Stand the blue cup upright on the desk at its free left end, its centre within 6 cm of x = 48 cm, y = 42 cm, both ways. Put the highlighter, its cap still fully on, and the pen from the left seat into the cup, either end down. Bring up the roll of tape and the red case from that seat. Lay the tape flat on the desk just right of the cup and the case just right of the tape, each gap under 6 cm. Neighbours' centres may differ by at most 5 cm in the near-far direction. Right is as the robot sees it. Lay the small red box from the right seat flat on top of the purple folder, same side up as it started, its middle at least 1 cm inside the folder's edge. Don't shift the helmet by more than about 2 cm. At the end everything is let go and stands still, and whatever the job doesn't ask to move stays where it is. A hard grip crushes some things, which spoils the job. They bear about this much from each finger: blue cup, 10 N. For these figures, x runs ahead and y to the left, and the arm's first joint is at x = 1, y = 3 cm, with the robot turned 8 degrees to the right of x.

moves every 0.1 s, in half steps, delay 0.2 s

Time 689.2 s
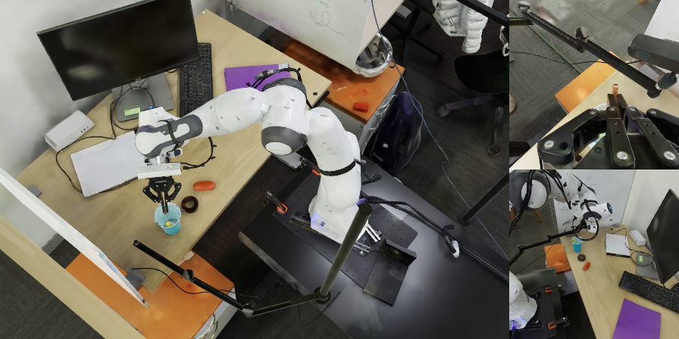C562 R422877410509571430401498485007e516766434

R495494494
R495494494
R496496496
R496500497
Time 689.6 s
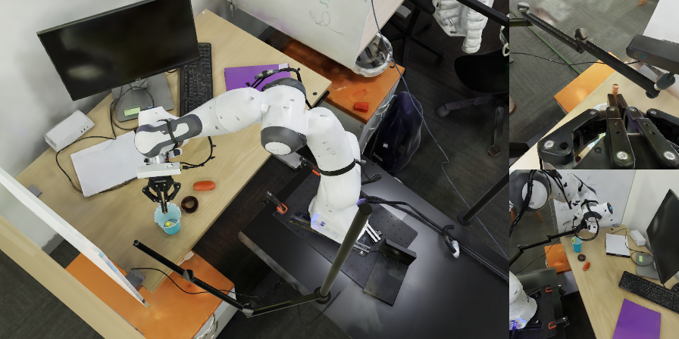C562 R421876409509571430401498485007e516767434

hold
hold
hold
hold
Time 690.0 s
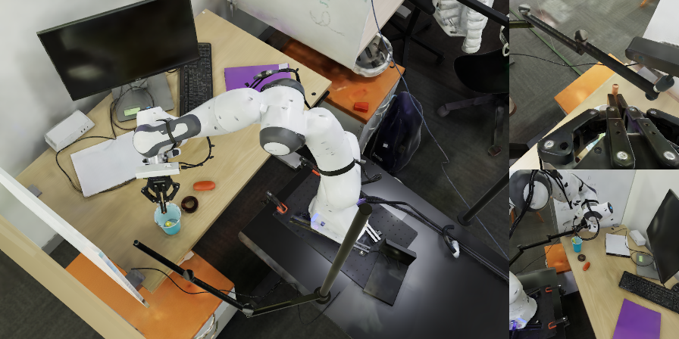C562 R421876409510570429401499484007e515767434

hold
hold
hold
R500518504
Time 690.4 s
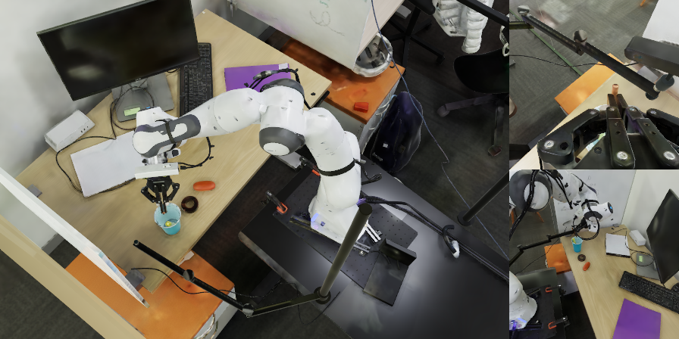C562 R421876409510570429401500485007e515768434

R499536507
R498556510
R497570513
R492578515
R487578515501498506493
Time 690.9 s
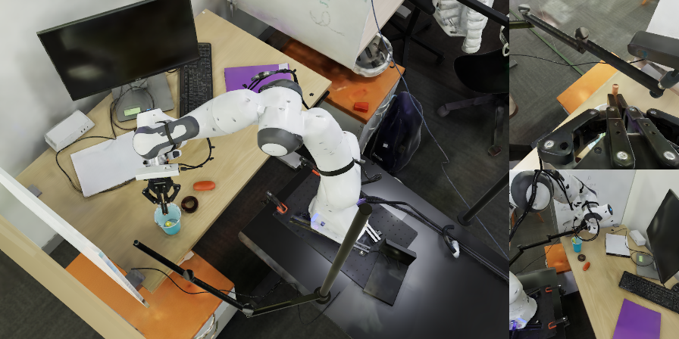C562 R421879409511570429401502485007e514768434

R487570515499498507493
R487562513499498507493
R486552512500498509493
R487546509500500509493
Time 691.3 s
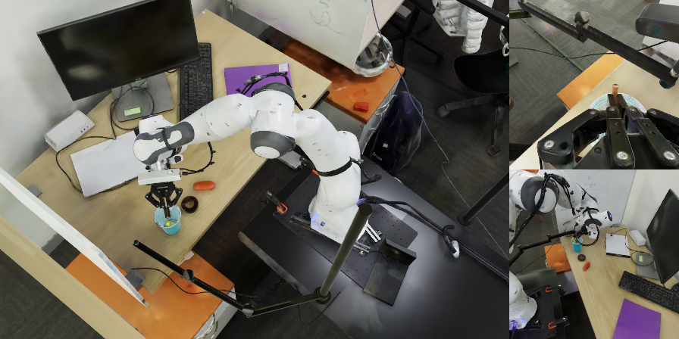C562 R422890410513570429401504485007e508773435

R487542506500500509493
R489540505500498509493
R489540505500498509493
R488542504500498509493
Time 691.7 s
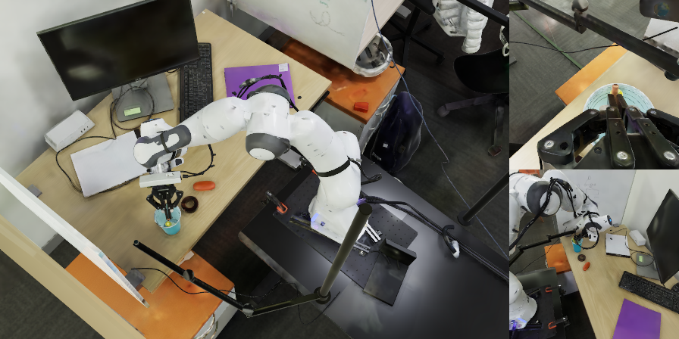C562 R422896411513570429401504486007e505776435

R488532504500498509493
R490522503500500509493
R490512503500500509493
R490506503500500509493
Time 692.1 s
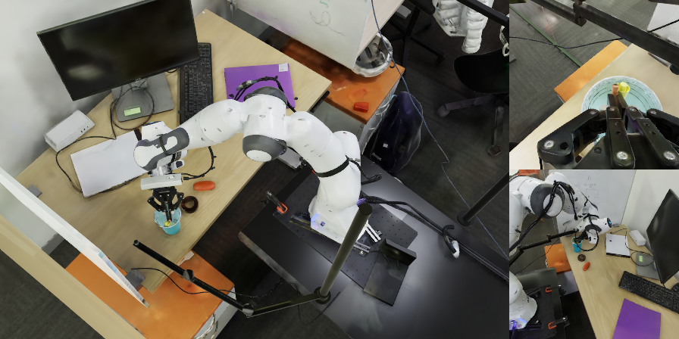C562 R422901411513570430401504485007e504778435

R490506503500498509514
R490506503500498509511
R495506503499498507510
R496504502
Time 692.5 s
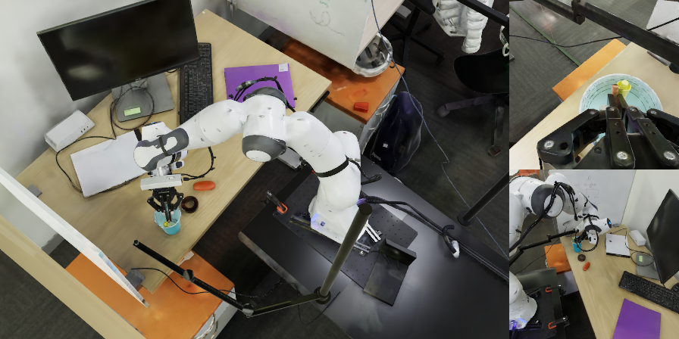C562 R421902411512570430401502485011e503779435

R500504500
hold
hold
hold
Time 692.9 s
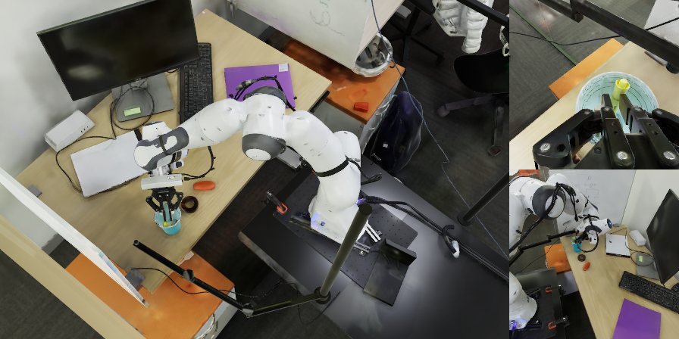C562 R420902412511570429401500485017e503779436

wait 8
R503486505
R503474510
R499456512
R497440513
R502428517
R506422521
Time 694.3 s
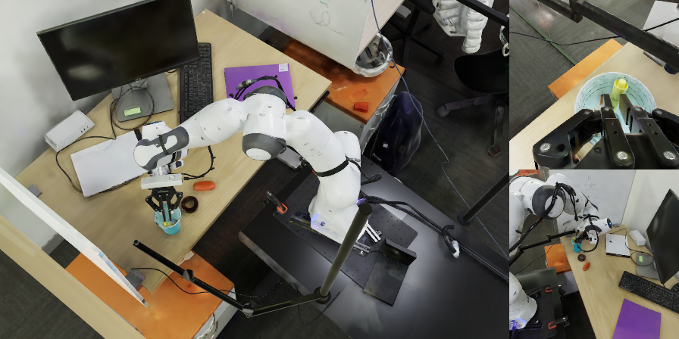C562 R419901412510570429401499485017e504778436

R528436548498504487500
R550456574496508482500
R581482614492516475500
R606500642489522470500
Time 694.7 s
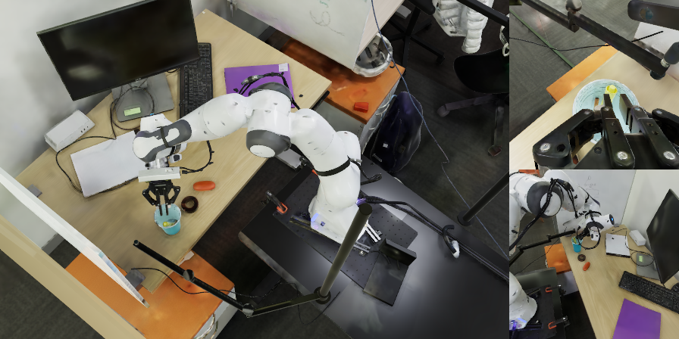C562 R418892415508569428401497486017e507775438

R625510657486526467540
R630510659484528468540
R632512654485530470540
R632514649484530472540
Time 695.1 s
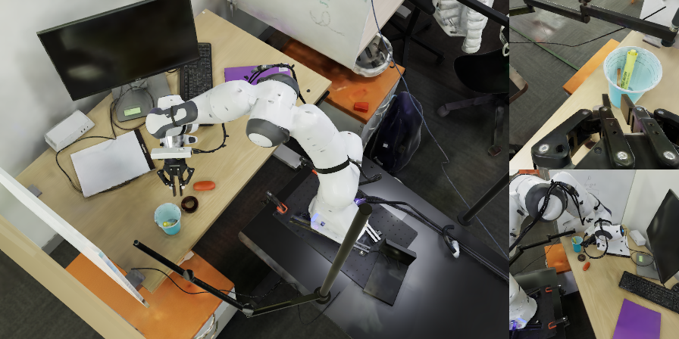C562 R430894435506564423400509499025e509774446

R634516644486530476540
R634518641487530478540
R635520638488532479532
R637520637488534479523
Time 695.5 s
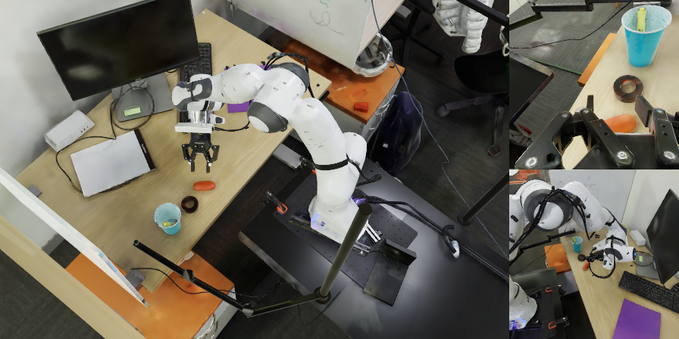C562 R449897460498558418404521517061e514775456

R638520635490534480514
R642518633491536482505
R643516632492536484500
R644514629495538485500
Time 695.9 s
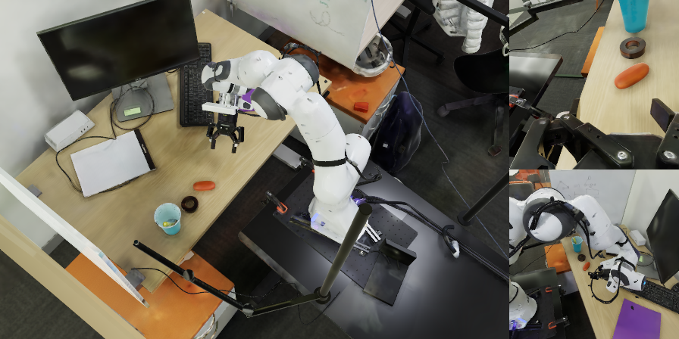C562 R468902482485555418412530536088e519776467

R647514626495538485500
R648514623497540486500
R649512621500540487500
R648510623500540487500
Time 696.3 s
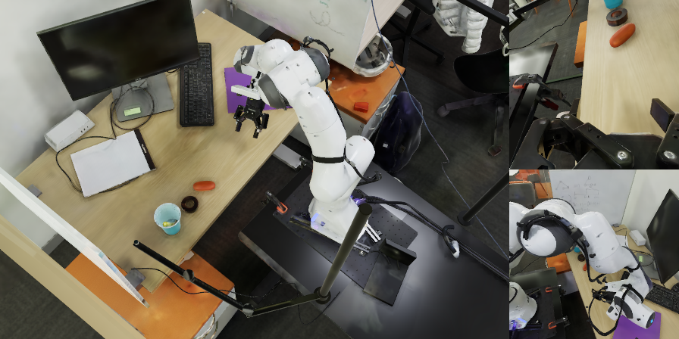C562 R489905503469556423425536556088e525779476

R648510623503542487500
R646512624505542488500
R646512624507544488500
R648516623509544487500
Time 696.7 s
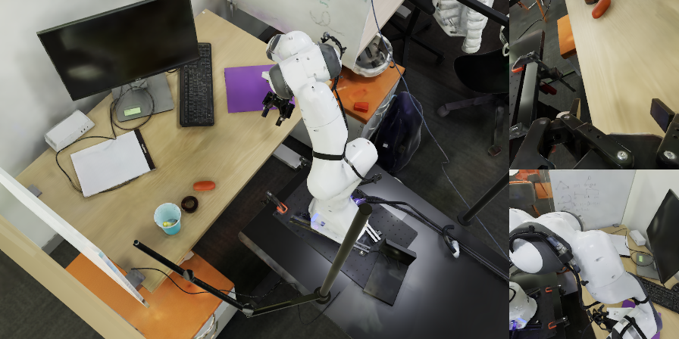C562 R513908521456560433442538572088e534780484

R652518621513542485500
R653522621514542484500
R656524617514540484500
R660528615515540481500
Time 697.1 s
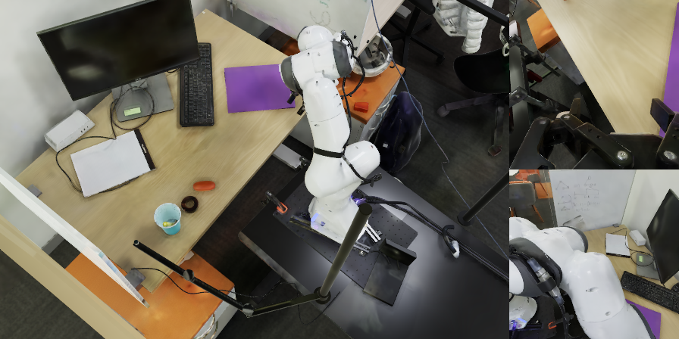C562 R536910538445566449463535586088e543783490

R664536611515538481500
R664544606516536479500
R661558601515532477500
R660572597514530475500
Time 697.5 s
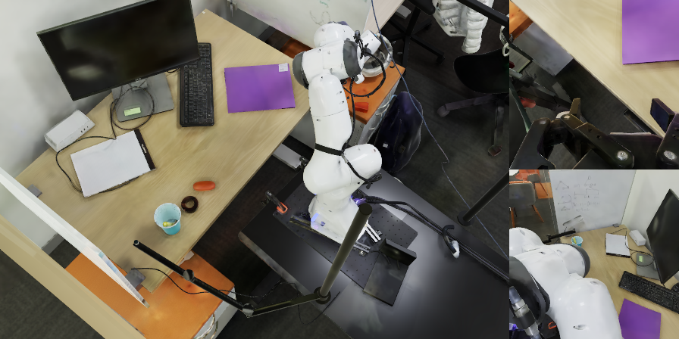C562 R558914552442574466482529594088e551786495

R650594595515524472500
R643612595514520471500
R631630594515516468500
R623644591515510468500
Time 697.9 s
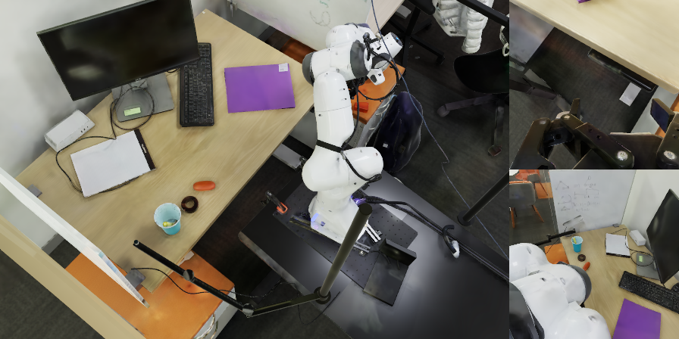C562 R586924566448584487504518598088e560795501

R614648586515506468500
R609648585516502470500
R596634577515498472500
R584620570517496476500
